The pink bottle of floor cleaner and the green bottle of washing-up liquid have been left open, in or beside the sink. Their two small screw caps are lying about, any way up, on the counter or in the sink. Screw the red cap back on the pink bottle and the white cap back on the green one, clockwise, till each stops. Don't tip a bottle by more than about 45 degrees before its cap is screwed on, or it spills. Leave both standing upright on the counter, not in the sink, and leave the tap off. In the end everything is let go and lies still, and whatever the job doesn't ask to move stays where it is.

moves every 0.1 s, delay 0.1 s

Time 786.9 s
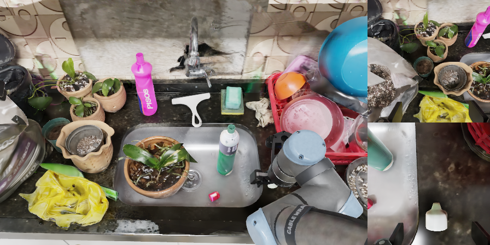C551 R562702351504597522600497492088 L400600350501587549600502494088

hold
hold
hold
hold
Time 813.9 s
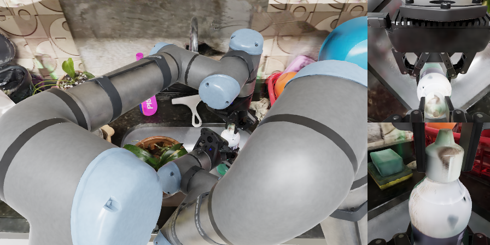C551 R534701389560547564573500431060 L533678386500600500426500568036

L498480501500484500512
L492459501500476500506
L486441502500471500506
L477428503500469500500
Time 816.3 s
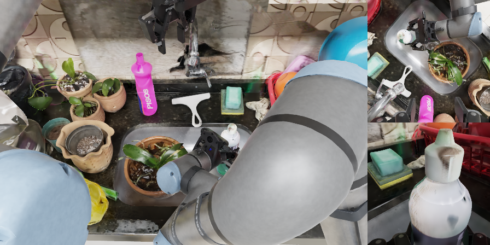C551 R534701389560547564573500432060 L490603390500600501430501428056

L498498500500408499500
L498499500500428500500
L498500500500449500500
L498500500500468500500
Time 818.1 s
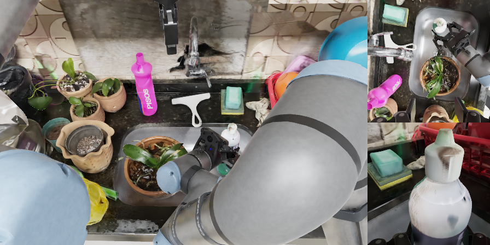C551 R534699389561547564573499431060 L490603390500600501512501401056

R502433496500508501490
R506426490500509501490
R514428478500510501490
R521431467501510500490
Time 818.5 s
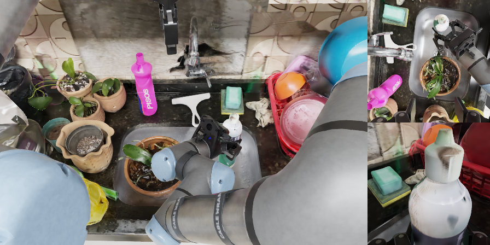C551 R535683387565547560568499427060 L490603390500600501512501401056

R527436458501510500490
R530440452501510500490
R533443448501511500490
R534446446500511501490
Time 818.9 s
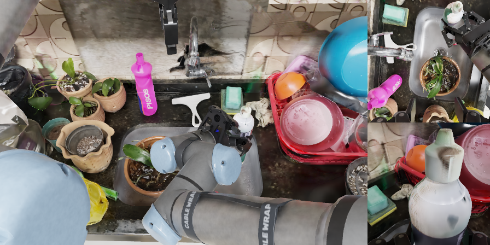C551 R541670379569547555562499422060 L490603390500600501512501401056

R531454452500511501490
R526462458500511501490
R518473471501508500490
R511483482501505500490
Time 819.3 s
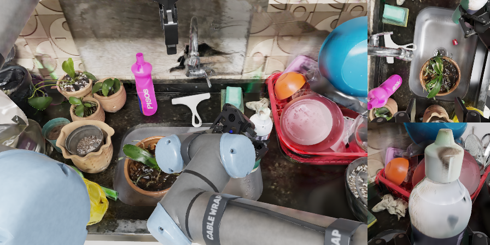C551 R549659367574547548555499416060 L490603390500600501512501401056

R505490490
R502495496
R500497498
R499498500
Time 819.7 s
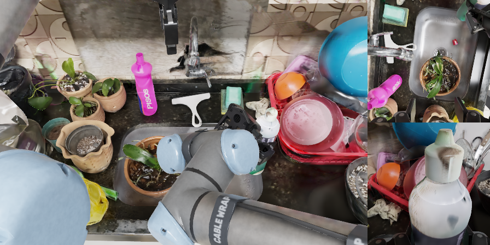C551 R551656364576547546552500415060 L490603390500600501512501401056

R499498500
hold
hold
hold
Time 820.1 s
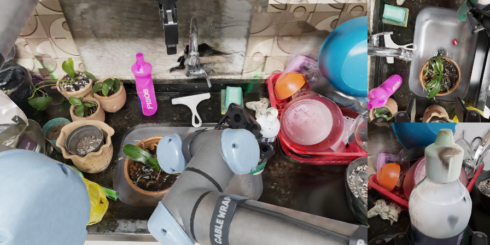C551 R551655364575547546552500415060 L490603390500600501512501401056

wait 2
R522512492499509500490
R561531474499524500490
R581540462500533500490
R572536465500529500490
R551525473500521499490
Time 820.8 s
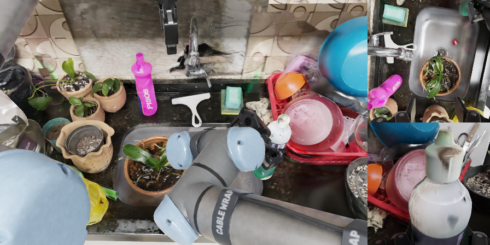C551 R561660360581548535539500408060 L490603390500600501512501401056

R530515483500512499490
R516508491500506499490
R508504495500503499490
R505502497
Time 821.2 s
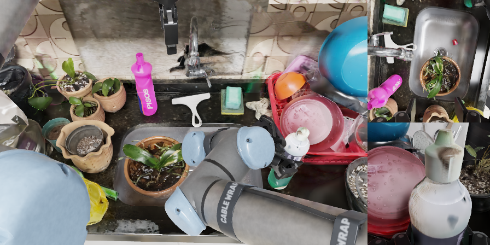C551 R570665355585547524527500404060 L490603390500600501512501401056

R503501498
R501501499
hold
hold
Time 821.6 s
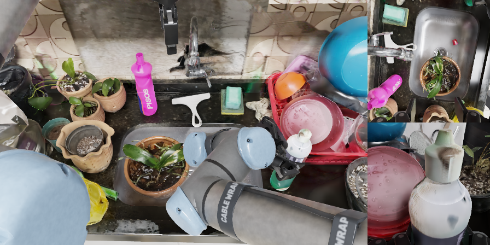C551 R571665354585547523525500403060 L490603390500600501512501401056

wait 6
R500503501
R500509501
R500512501
R501511500
R501508500
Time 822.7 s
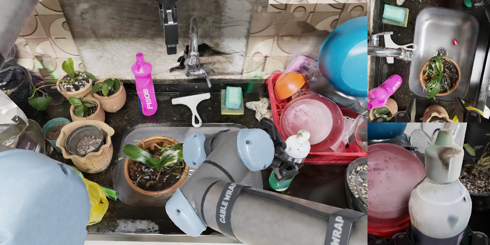C551 R571667355585547523526500403060 L490603390500600501512501401056

R501505499
R501503499
R502501499
hold
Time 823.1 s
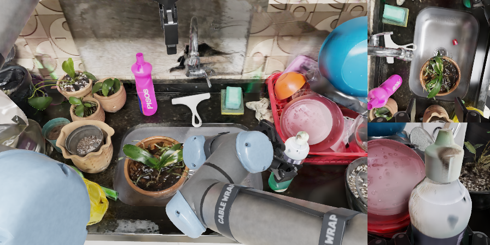C551 R571668355585547523526500403060 L490603390500600501512501401056

hold
hold
R500500499499500501527
R500500499499500501527
R500500499499500501527
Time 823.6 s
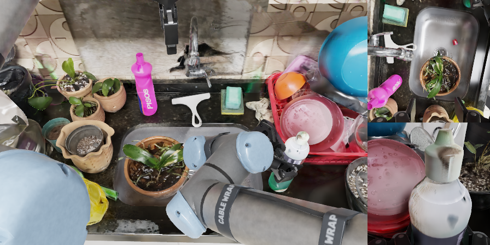C551 R571668355585547523526500403060 L490603390500600501512501401056

R500500499500501500527
R492494496500501500527
R484486495500501500513
R466472491
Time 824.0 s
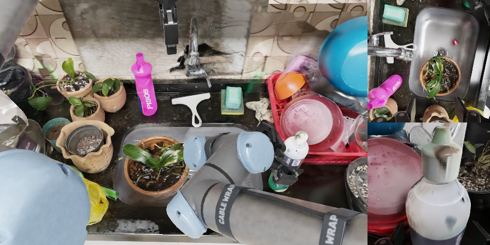C551 R570668354585547523526500403086 L490603390500600501512501401056

R451461488
R449459487
R452461488
R466471491500500500464
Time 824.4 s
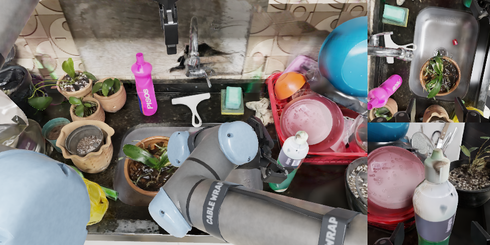C551 R561661352585547522525500403086 L490603390500600501512501401056

R478480494500500500464
R488488496500499500464
R494493498
R496496499501500501472
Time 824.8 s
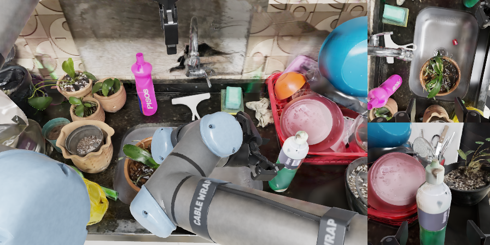C551 R555656350586547522525499403071 L490603390500600501512501401056

R498497500501500501486
R498498500
hold
hold
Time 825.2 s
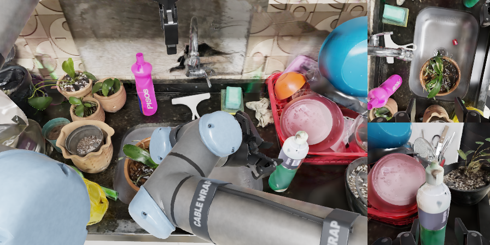C551 R554655350585547523526500403050 L490603390500600501512501401056

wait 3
R500503500499500500500
R499511499497502502500
R496523498494503505500
R493538496490505509500
R488554495487507513500
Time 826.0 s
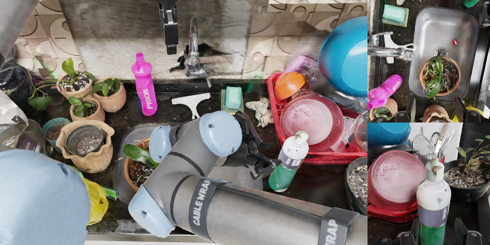C551 R553657350584549521525499403050 L490603390500600501512501401056

R483568495484508518500
R477579496481508523500
R471588498480506527500
R465592501479504531500
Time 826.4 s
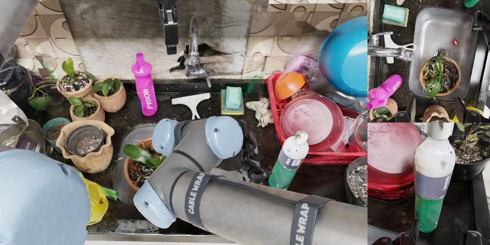C551 R549672349577563509519490402050 L490603390500600501512501401056

R459594505480502534500
R455592509482499537500
R453587513484497538500
R452580517487494539500
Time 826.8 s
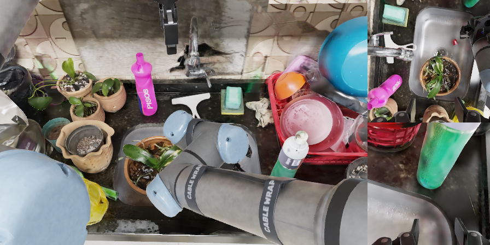C551 R540694349557582495521479405050 L490603390500600501512501401056

R454571520490492538500
R457561521493491536500
R462551521496490533500
R468540519498491529500
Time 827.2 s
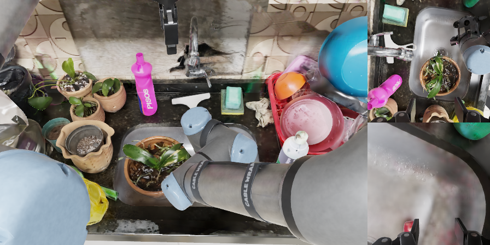C551 R528712354529595488533478408050 L490603390500600501512501401056

R474530516500492523500
R482521512500494517500
R489514508500496511500
R495508504500497506500
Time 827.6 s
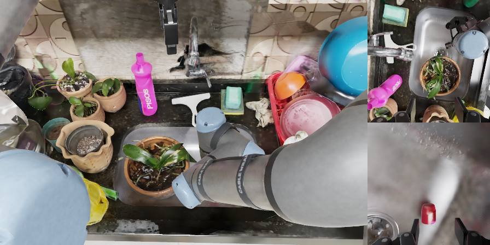C551 R521720358510599489543486411050 L490603390500600501512501401056

R498505501500499503500
R500503500
R501502499
R502502499
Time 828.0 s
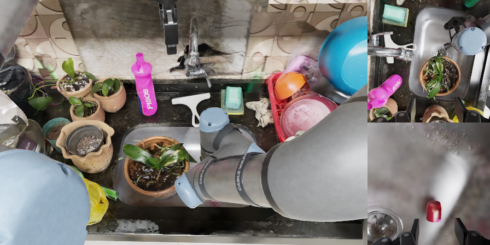C551 R519721359506599489545488412050 L490603390500600501512501401056

R502502499
R502501499
hold
hold
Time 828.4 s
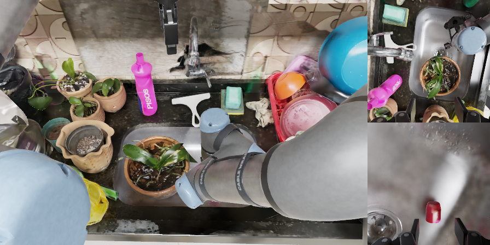C551 R520721359506599489545488412050 L490603390500600501512501401056

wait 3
R495515498500501500500
R488543493501505501500
R485557490502506501500
R487551491502506501500
R491536493501504501500
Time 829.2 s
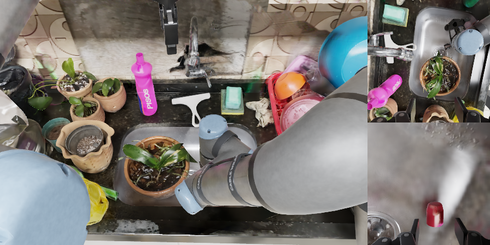C551 R518731357505599490542489410050 L490603390500600501512501401056

R495521495
R497511497
R498505498
R498502499
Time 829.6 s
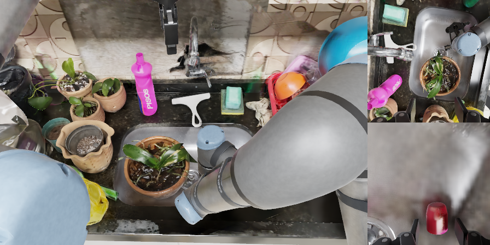C551 R517735356504599490540489409050 L490603390500600501512501401056

hold
hold
hold
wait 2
R500500501500501499460
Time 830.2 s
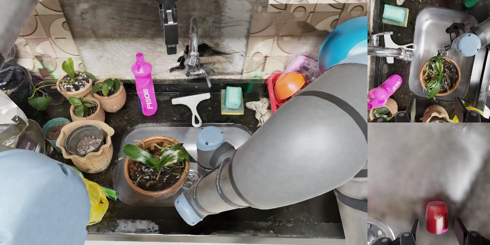C551 R516736356504599490540489409050 L490603390500600501512501401056

R500501500500502499460
R499501501501502500460
hold
R500501501501501500460
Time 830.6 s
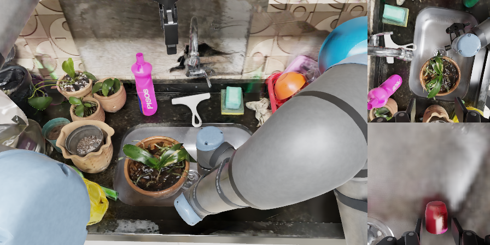C551 R516736356504599490539489409035 L490603390500600501512501401056

R500501500500500500472
R501501500500500500472
R501501500500500500472
R501492500
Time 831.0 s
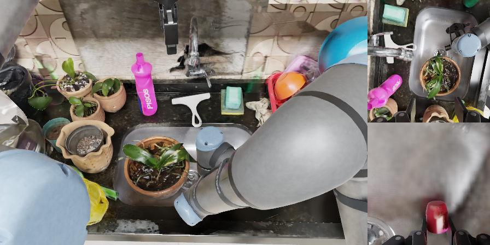C551 R516736356504599490538490408028 L490603390500600501512501401056

R501483500
R501464500506496497490
R501446501512492494490
R501433502517487491490
R501425502521485488490
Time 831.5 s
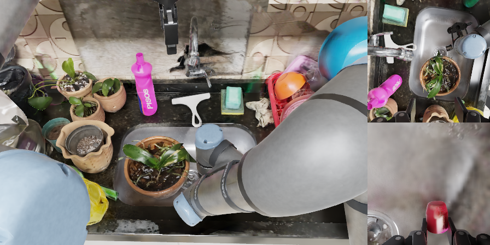C551 R516729356507600495541492409028 L490603390500600501512501401056

R502421505523483487490
R503420507524482487490
R505420514525482487490
R507421520525482487490
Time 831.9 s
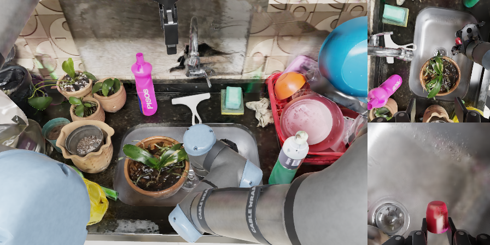C551 R517708358517597517554505416028 L490603390500600501512501401056

R509424528526482487490
R510426534526482487490
R509428539526482487490
R508429543525482486490
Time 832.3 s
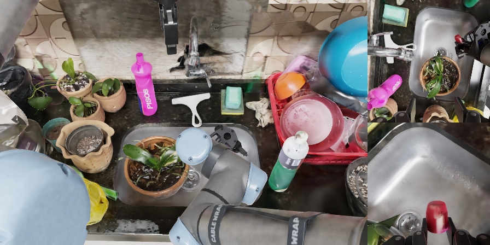C551 R519691365523588541567516428028 L490603390500600501512501401056

R504429545525482486490
R501430546525482486490
R496429545525482486490
R492429544526482486490
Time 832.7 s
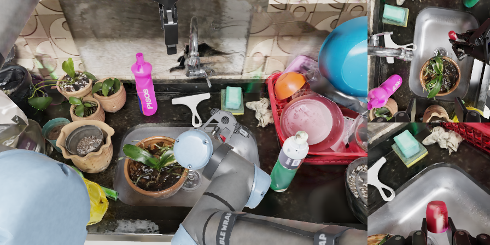C551 R520676374524577559578521441028 L490603390500600501512501401056

R486429541526482487490
R482428538526482487490
R476429533525482487490
R472429529525483486490
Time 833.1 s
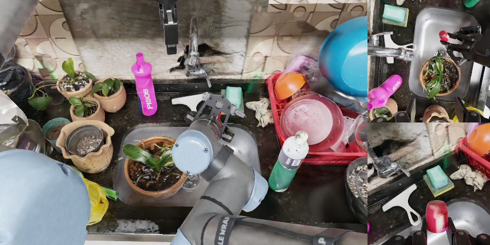C551 R517659385521559578588522459028 L490603390500600501512501401056

R467429524525483486490
R462428520526483486490
R458430515526483486490
R456431511526483487490
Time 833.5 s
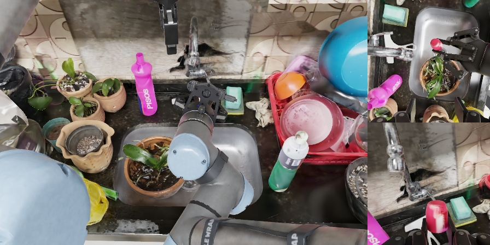C551 R509642391514539591596518477028 L490603390500600501512501401056

R453432506525483487490
R452434503525483487490
R457443500525483487490
R463451499526482486490
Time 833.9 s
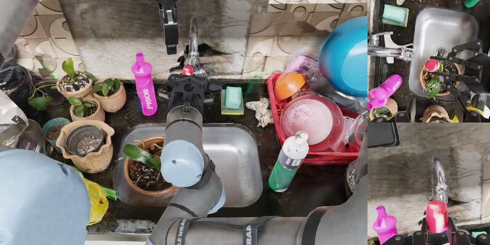C551 R496624393501516599600509497028 L490603390500600501512501401056

R474467499520487490490
R484478499514491493490
R492488499508495496490
R496493500504498498490
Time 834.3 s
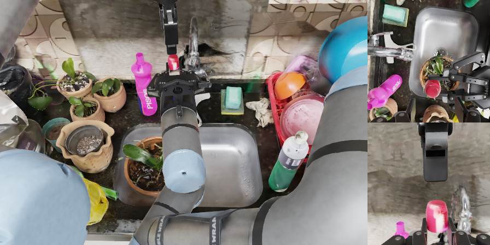C551 R490617393492501600600501508028 L490603390500600501512501401056

R499496500
R499497500
hold
hold
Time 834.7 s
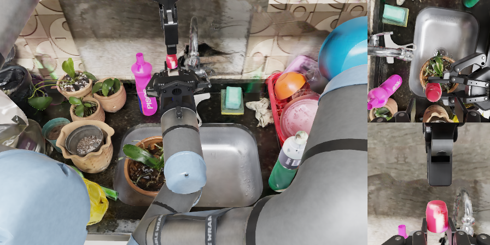C551 R489616393490499600600500510028 L490603390500600501512501401056

hold
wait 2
L500511501
L500532502500501500500
L500543501500502500500
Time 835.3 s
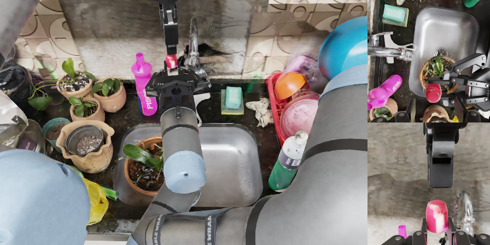C551 R489616393490499600600500510028 L490604390500600501512501401056

L500537500
L500526500
L500514499
L500506499
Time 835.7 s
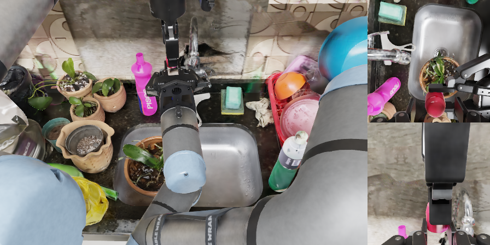C551 R489616393491499600600500509028 L490612390500600501511501401056

L500502499
hold
hold
hold
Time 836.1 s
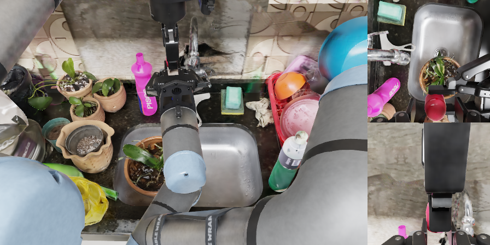C551 R489616393491499600600500509028 L490614390500600501510501401056

hold
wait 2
L500501500500500500460
L500501500500500500460
L500501500500500500460
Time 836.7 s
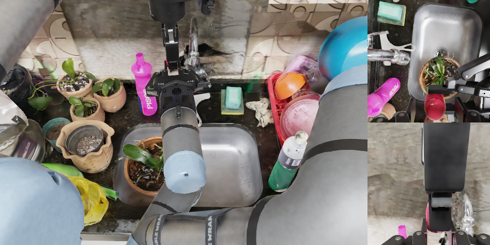C551 R489616393491499600600500509028 L490613390500600501510501401056

hold
L500501500500500500460
L500501500500500500468
R500501501500500500540 L500501500500500500472
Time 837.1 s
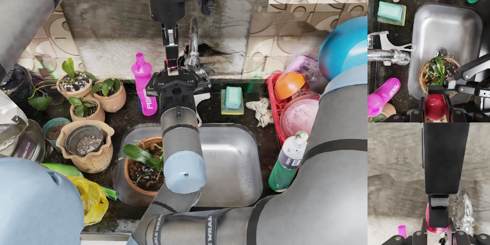C551 R489616393491499600600500509028 L490614390500600501510501401029

R500501501500500500540 L500501500500500500472
R500501501500500500540 L500501500500500500472
R500501500500500500540
R500500500500500500540
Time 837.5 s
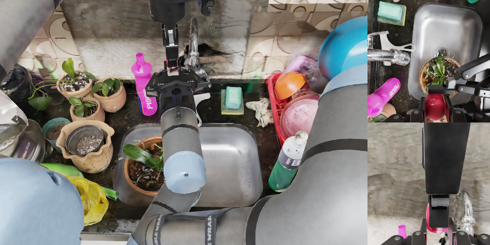C551 R489616393490499600600500510037 L490614390500600501510501401029

R501500500500500500540
R501500500500500500528
R501500500500500500519
R501500500500500500518
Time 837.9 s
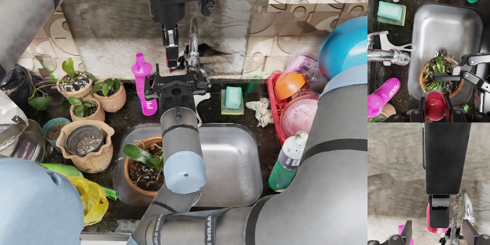C551 R489616393490499600600500510073 L490614390500600501510501401029

R501500500500500500510
hold
hold
hold
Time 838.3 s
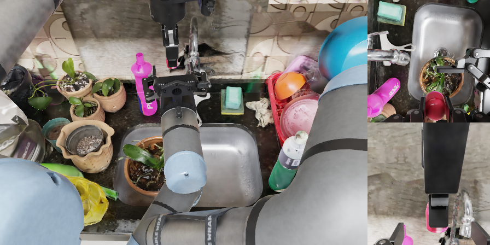C551 R490616393490499600600500510087 L490614390500600501510501401028

R492508506499499500500
R472530523494499499500
R448564545488498498500
R429602566481499497500
R439591557483499498500
R440613563480500498500
